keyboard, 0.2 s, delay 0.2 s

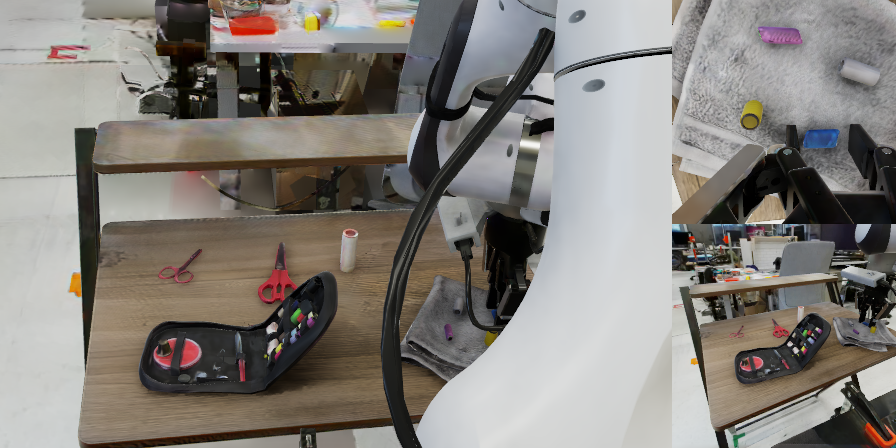R 249 670 845, 0 100 0, -5 0 100, 42. Camera 704, 3 54 84, 100 -5 0

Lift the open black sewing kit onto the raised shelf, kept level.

> a1 r19 s1 z2
